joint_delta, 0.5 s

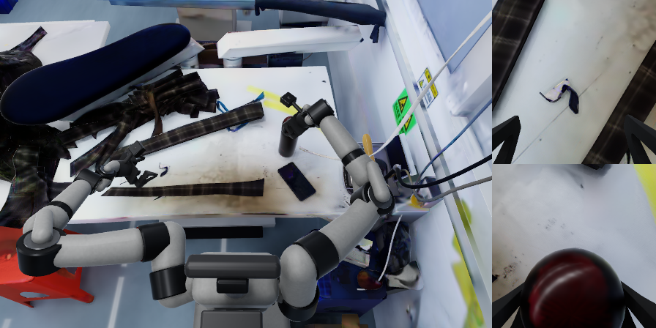R joints -69 46 -47 -89 45 65 -38, 556 -185 168, 33 32 -89, 70 -72 0, 68. L joints -12 118 -22 -121 70 -2 -40, 420 344 98, 46 -54 -71, -76 -65 0, 89. Camera -109 -29 1057, 49 1 -87, 1 -100 0

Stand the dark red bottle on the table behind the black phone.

R498500497501507499507522 L500500500500500500500501
